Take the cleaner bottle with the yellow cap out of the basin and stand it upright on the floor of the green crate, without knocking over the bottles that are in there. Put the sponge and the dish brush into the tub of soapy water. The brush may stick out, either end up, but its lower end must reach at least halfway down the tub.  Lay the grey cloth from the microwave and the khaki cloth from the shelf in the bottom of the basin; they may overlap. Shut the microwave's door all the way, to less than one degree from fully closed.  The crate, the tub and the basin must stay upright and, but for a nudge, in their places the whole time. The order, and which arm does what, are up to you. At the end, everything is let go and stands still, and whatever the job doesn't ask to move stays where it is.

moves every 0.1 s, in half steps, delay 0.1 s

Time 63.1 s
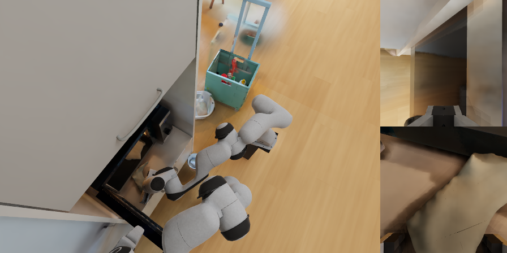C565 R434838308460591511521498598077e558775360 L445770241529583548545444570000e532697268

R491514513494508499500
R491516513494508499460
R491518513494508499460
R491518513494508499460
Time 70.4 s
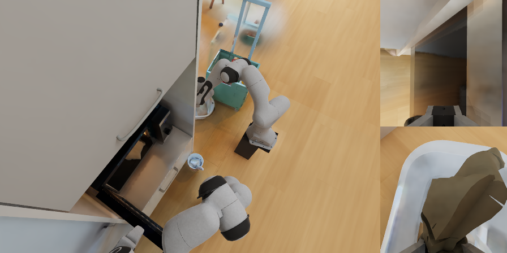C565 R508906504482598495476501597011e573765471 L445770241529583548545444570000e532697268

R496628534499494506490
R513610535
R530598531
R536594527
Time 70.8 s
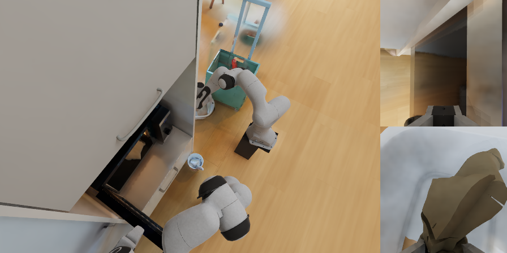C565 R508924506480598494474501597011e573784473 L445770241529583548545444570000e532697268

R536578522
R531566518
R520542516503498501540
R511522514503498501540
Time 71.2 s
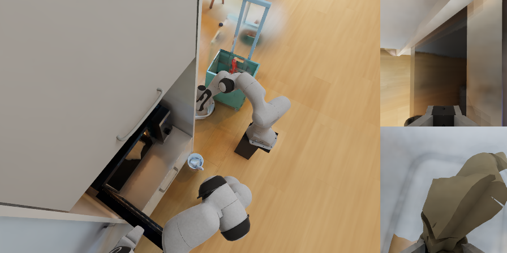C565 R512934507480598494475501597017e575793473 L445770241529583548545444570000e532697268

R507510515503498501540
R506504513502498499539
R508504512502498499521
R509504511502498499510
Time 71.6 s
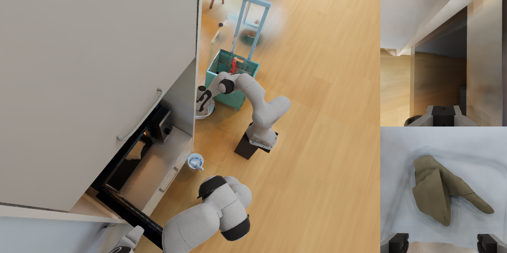C565 R511935507479598494475500597080e576795473 L445770241529583548545444570000e532697268

R511506510
R512506507
R508506505
R504504502
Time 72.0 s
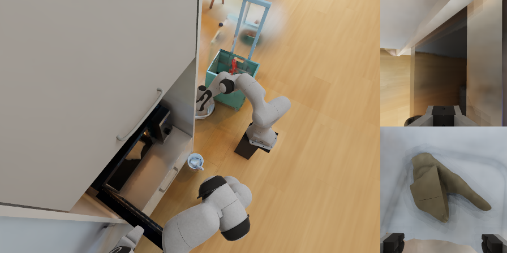C565 R513935508480598494474500597077e576795473 L445770241529583548545444570000e532697268

hold
hold
hold
hold
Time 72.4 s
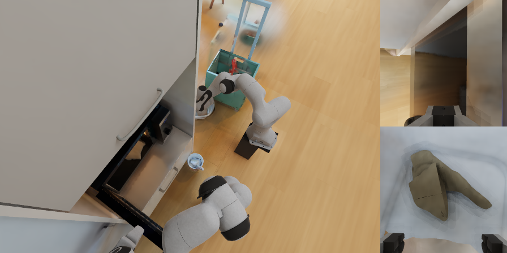C565 R513935509480598494474500597077e576795473 L445770241529583548545444570000e532697268

hold
R507478500
R513456501
R527420497
R541388490500502496500
R561360458501508490500
R578342428500516486500
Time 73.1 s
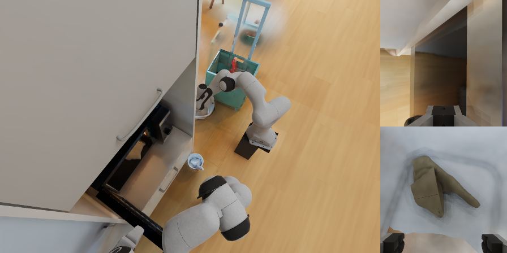C565 R514927510480598496474499596077e576785474 L445770241529583548545444570000e532697268

R590338389500522478500
R596338362501528476500
R595348341503532475500
R591356332504534476500
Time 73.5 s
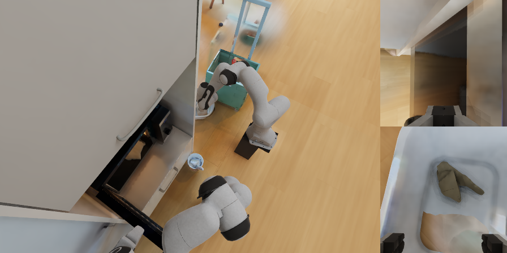C565 R523908495489599497482501598077e570762468 L445770241529583548545444570000e532697268

R584374320506536480500
R580388315507538481500
R577402312507540486500
R574410312509540487500
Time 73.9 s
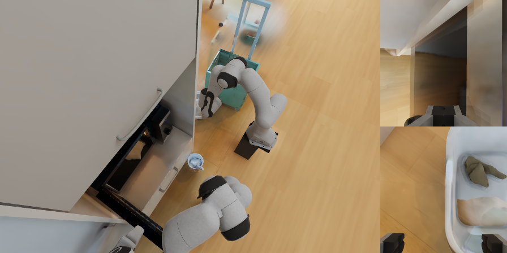C565 R530894468498600499498501600077e562743449 L445770241529583548545444570000e532697268

R573414315509540487500
R574416319509538487500
R571414323510538489500
R569414327511538491500
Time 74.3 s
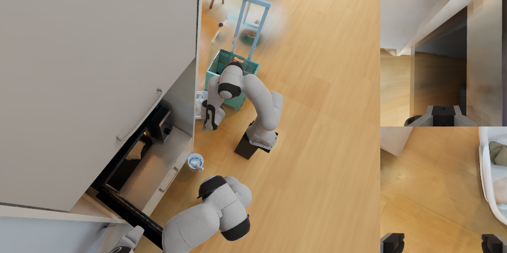C565 R536886438505600501514498599077e558732426 L445770241529583548545444570000e532697268

R568414330509538492500
R568414330508538490500
R556410335506536491500
R544404343506534494500
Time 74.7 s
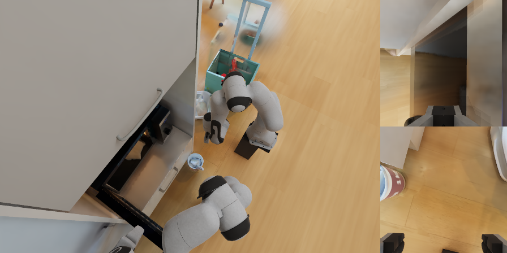C565 R541877409511599503530494595077e564722402 L445770241529583548545444570000e532697268

R520396358506530498500
R504390369506528501500
R479380383503524505500
R459376393501520509500
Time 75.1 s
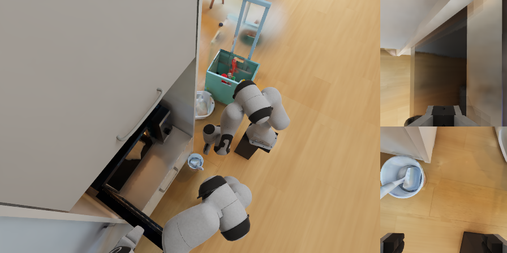C565 R539864385511599505540491591077e580712385 L445770241529583548545444570000e532697268

R435372404500514512500
R421370411499512513500
R413372413499510513500
R410374413500510514500
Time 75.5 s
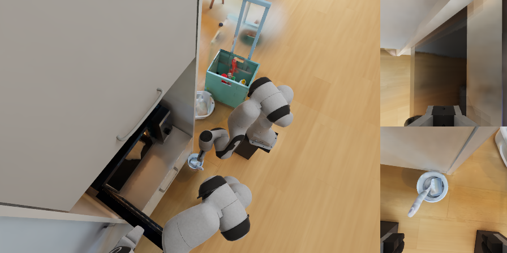C565 R525844368503600506543493590077e593705384 L445770241529583548545444570000e532697268

R409378411500508514500
R411382410500508514500
R404390414503506515500
R397396421504506517500
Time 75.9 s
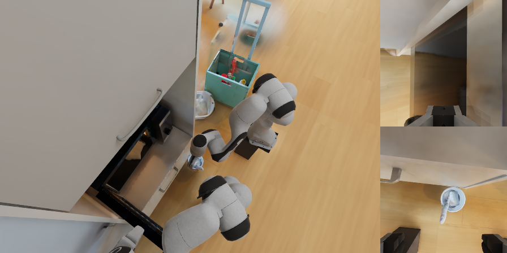C565 R508824352493600505544498590077e597703385 L445770241529583548545444570000e532697268

R382412438507504522500
R368430450512504526500
R351456468517502530500
R338474478520500535500e437558429
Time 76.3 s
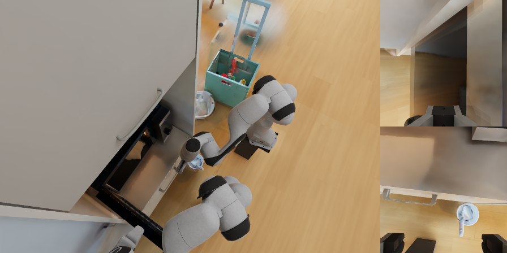C565 R489808342479598507542503591077e595706381 L445770241529583548545444570000e532697268

R324490492523498540500e425570425
R310498501524496544500
R311510513520496542500
R314518518519498540500
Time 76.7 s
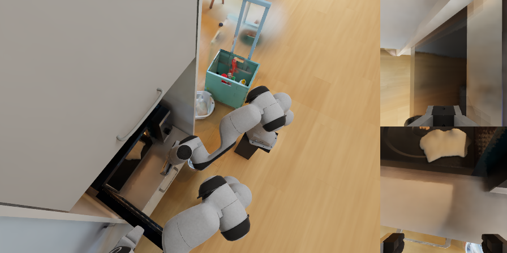C565 R463803341459590517538500593077e586715372 L445770241529583548545444570000e532697268

R329528527514500533500
R341534531511500528500
R361538535508500523500
R375538538506500520500
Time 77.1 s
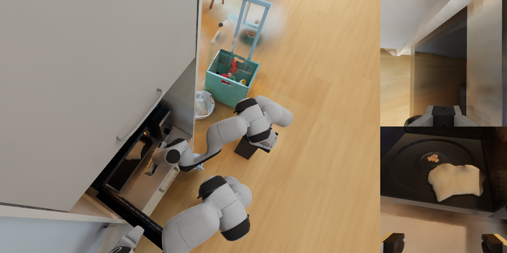C565 R440807344445581522536499593077e574728366 L445770241529583548545444570000e532697268

R402532532503500512500
R425526527501500509500
R453516516496500505500
R473508510495502503500
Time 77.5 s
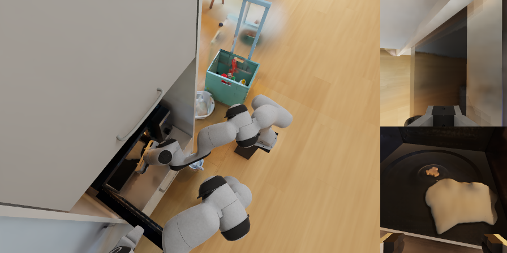C565 R428811348441576525536497593077e566738365 L445770241529583548545444570000e532697268

R487504506494502502500
R494502506493502500500
R497504509493502500500
R498504511493502500500
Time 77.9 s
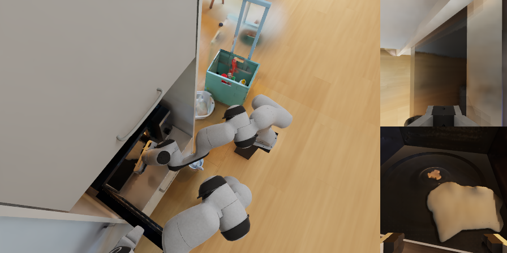C565 R427811348440576525536497593077e564740365 L445770241529583548545444570000e532697268

R498504511493502500500
R498504508494502499500
R500504504
hold
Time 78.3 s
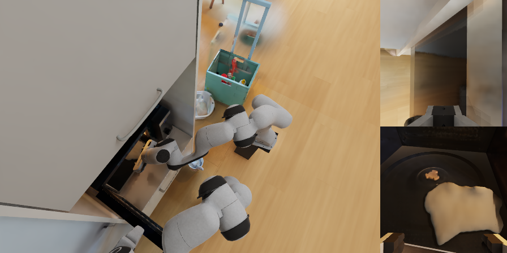C565 R426812350440577524537499593077e564740366 L445770241529583548545444570000e532697268

R503500498
R503500498
hold
hold
